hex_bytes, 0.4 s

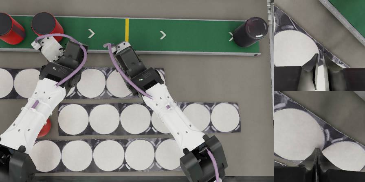R 16 860 127, -18 94 29, 86 1 51, 0. L -213 846 161, -36 85 39, 74 1 68, 11. Camera 878, 3 99 10, 100 -3 0

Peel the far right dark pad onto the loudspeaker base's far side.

800800800800800800FFF7FF7F9800801801805E35
